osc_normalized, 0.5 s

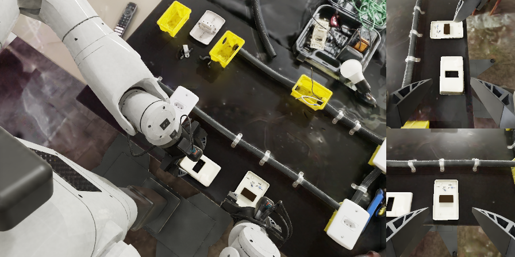R 195 -296 70, 42 0 -91, 1 -100 0, 89. L 216 -93 73, 2 -44 -90, -100 0 -2, 89. Camera 134 -152 826, 20 14 -97, 58 -81 0

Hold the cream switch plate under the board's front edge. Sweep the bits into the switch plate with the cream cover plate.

[0.000, -0.001, -0.003, 0.000, 0.000, 0.000, -1.00, -0.005, 0.002, -0.004, 0.003, 0.002, -0.002, -1.00]
